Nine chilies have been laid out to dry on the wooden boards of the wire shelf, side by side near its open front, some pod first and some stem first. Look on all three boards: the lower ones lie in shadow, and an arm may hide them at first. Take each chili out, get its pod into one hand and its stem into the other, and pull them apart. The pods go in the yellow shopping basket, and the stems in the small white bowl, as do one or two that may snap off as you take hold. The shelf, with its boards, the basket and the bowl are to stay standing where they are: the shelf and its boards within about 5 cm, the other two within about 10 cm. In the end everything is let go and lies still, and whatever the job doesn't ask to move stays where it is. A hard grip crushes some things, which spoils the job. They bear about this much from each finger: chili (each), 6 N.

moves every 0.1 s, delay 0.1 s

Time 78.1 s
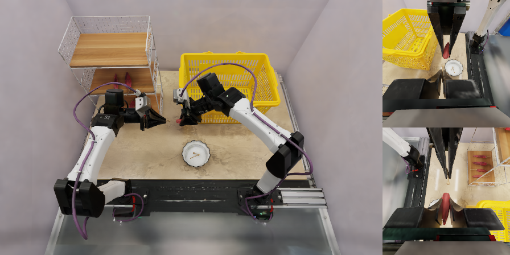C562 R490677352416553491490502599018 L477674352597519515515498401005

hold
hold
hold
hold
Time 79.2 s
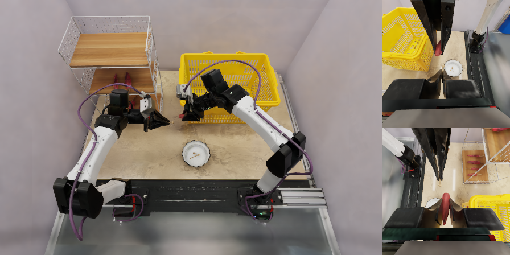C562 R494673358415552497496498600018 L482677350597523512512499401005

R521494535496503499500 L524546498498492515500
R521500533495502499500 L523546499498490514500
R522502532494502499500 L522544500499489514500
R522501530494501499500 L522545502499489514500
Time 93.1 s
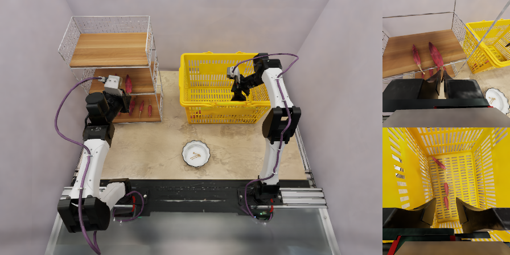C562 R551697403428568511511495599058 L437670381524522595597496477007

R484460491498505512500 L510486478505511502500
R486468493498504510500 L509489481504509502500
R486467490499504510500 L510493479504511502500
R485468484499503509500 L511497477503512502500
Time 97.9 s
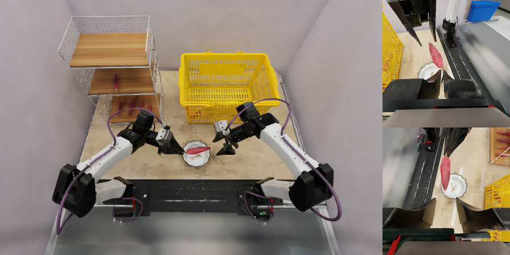C562 R528697333417553482480501598058 L496696326595518473473498404007

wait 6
R493497498500500499500
R485496495500500497500
R479494495501500496500
R477491498502502495500
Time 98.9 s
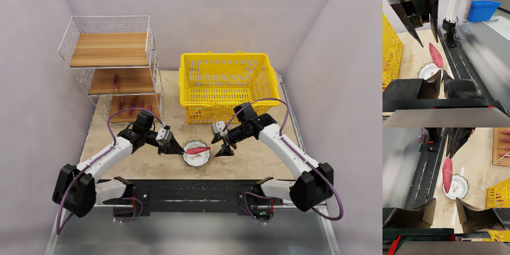C562 R525698330418554480477503597058 L496696326595518473473498404007

R472492501503504497500
R466492503504505499500
R463493506504505501500
R465494508504505501500
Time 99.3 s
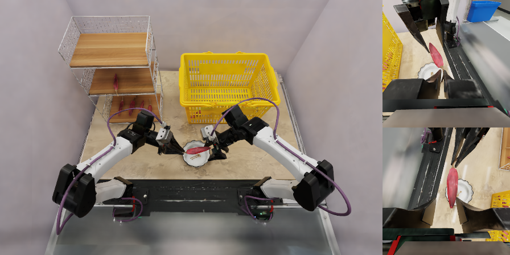C562 R517698326421558477475504597058 L496696326595518473473497404007

R470497510503506501500
R478497511503506501500
R481495511503505502500
R483494510503504503500
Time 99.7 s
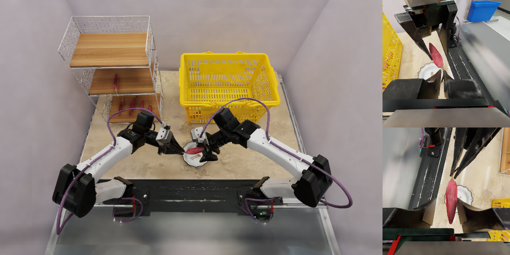C562 R509699325422558479477504597058 L496696326595518473473497404007

R483496508503503502500
R484495507503503502500
R485495508504503502500
R485494508504503503500
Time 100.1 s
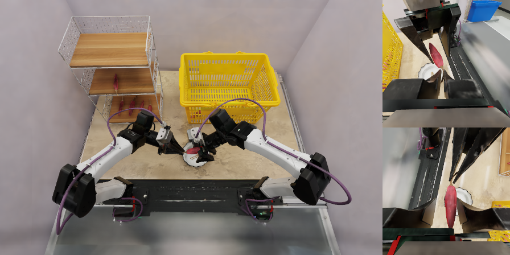C562 R506699325422559480478504597058 L496696327595518473473497404007

R485494508504502503500
R487494508503502503500
R490494509503502502500
R492493509503502502500
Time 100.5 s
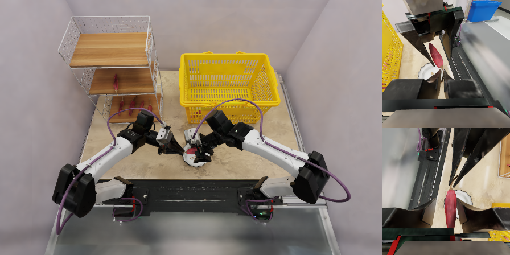C562 R503700325421559480478504598058 L496696327595518473473497404007

R493492509503502503500
R493491508504502503500
R493491508504502503500
R494491508503501503500
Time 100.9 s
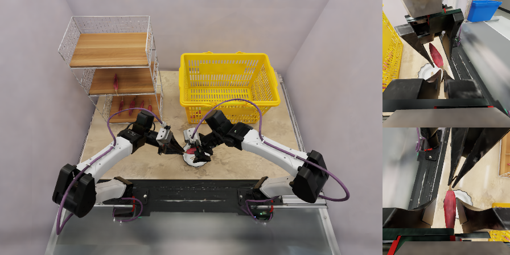C562 R503700325421559481479504598058 L496696327595518473473497404007

R495492506503501503500
R497494505
R499497502
hold
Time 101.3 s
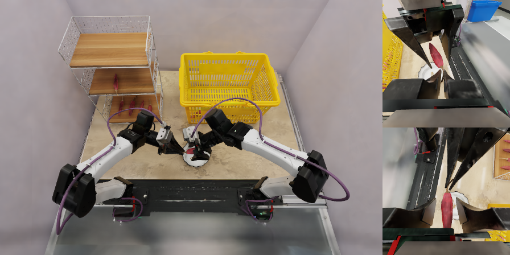C562 R501698327420557483480501598058 L496696327595518473473497404007

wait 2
R503499501
R506499503
R507499503
R506499502500499500468
R505499499499499499468
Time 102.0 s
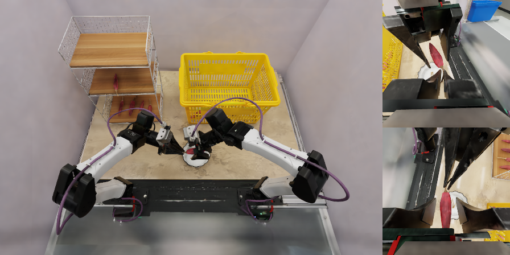C562 R501698328420557484481500598058 L496696326595518473473497404007

R504499497499498500477
R503498498
R503498498
R503499498
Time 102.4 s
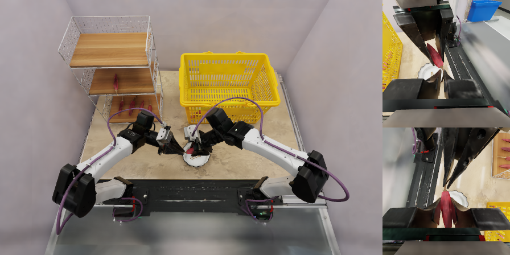C562 R502698328420558484481500598029 L496696326595518473473497404007

R502499497
R501499497
R501499497
R501499498
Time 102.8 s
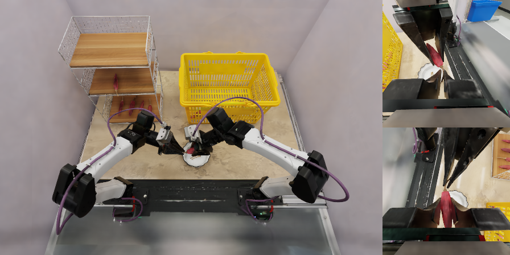C562 R502698328420557484480500598029 L496696326595518473473498404007

R501500498
R501500498
hold
hold
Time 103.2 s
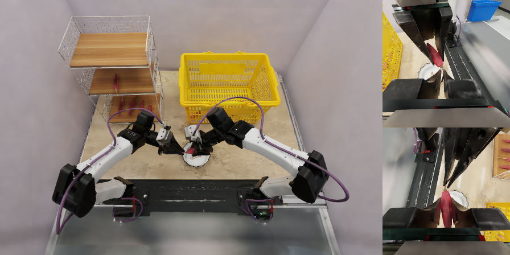C562 R503698328420557483480501598029 L496696326595518473473498404007

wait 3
R502500499 L497500499
R504500500 L496501499
R507499501 L493501498
R508499503 L491500499
R507499504 L489499500
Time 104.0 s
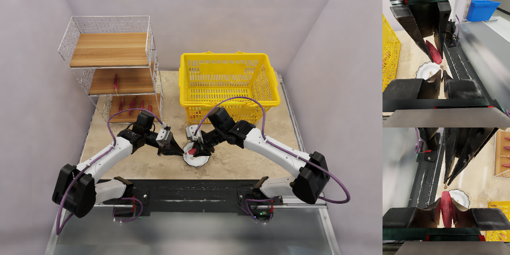C562 R504698327420557482480503598029 L495697325594519473473495404007

R504501504 L492497499502501498500
R501502504 L496495499503502498500
R499503504 L499492500503502497500
R499503504 L500490501503502496500
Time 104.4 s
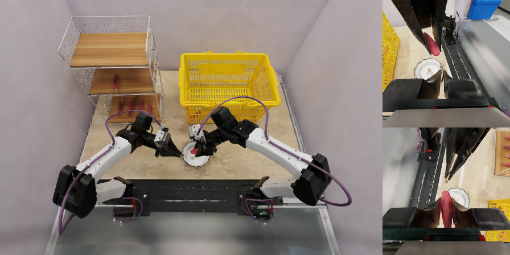C562 R506697327420557482480503598029 L492699325594521474474494404007

R498503505 L501489503504502496500
R498503505 L501489503504501496500
R498503505 L501489503503501496500
R498503505 L501491504502501497500
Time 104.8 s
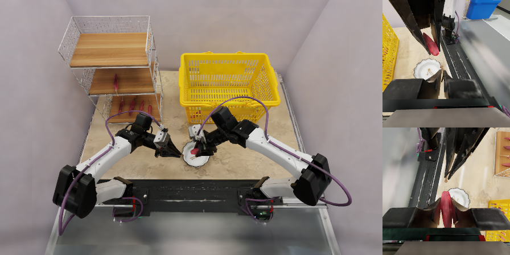C562 R506697327420557481479503598029 L492699324594520473473495404007

R498502504 L502492503502501498500
R499503503 L501496502
R500504502
R500504502 L500504499
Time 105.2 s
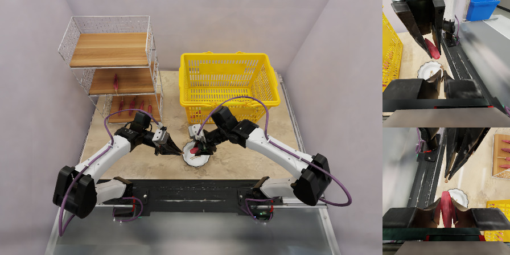C562 R506696328419556482479501598029 L492696326594518473472499404007

R501505501 L500504499
R501505501 L500503500
R501504501 L500503500
R501503501 L500502500
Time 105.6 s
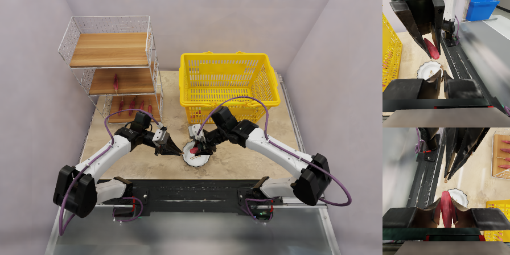C562 R506697328419556483479501598029 L492696325594518472472498404007

hold
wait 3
R503497496
R506494494500501499500
R514485491500503499500 L502503502501498502500
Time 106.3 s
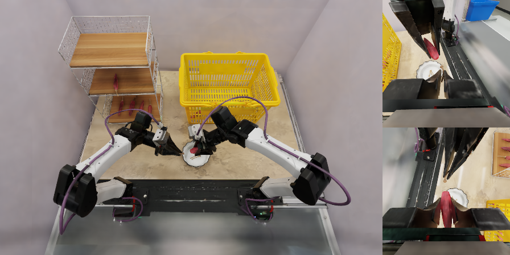C562 R506697328420557483480501598029 L492696325594518472472497404007

R521475488500505499500 L504507504502497505500
R527465493500507499500 L511515511503493510500
R529460501499509499500 L516524516504489516500
R527460513498510499500 L521531521503485519500
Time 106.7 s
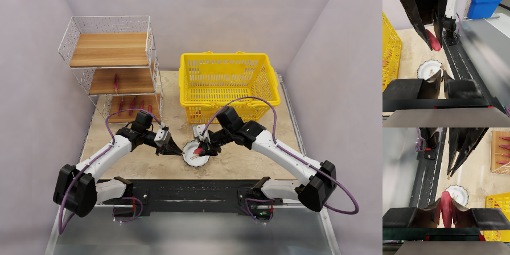C562 R510694326420558486483500598029 L493697326594521473473497404007

R525463518497510499500 L523536527502481522500
R523468521497508498500 L523539530502477522500
R520472522496507499500 L523539532502474521500
R516476525496506499500 L524535534503472519500
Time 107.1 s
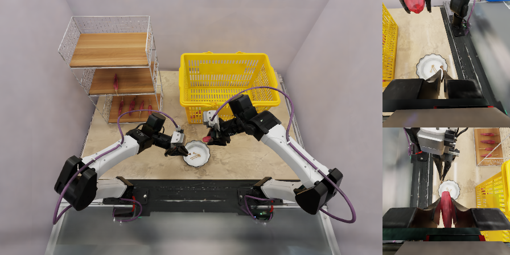C562 R519682336419559499498499600029 L501708329589541483484494401007

R515477525496505500500 L524533535503471517500
R512477526497505501500 L524532535502470516500
R510477528497504502500 L525527536503469514500
R509479529497504503500 L524522534505471510500
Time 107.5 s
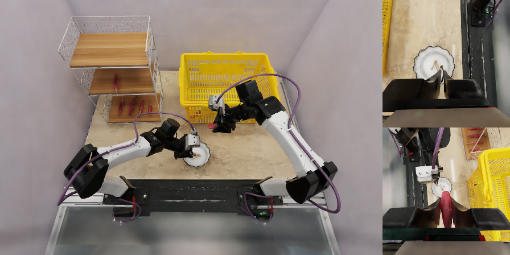C562 R525677348421561506508501600029 L507721333580560498504491401007

R508480530497504503500 L522519531506472506500
R508481531498505503500 L516517526506476502500
R507481531498505504500 L513514523507478499500
R507482532498505504500 L509511521508482496500
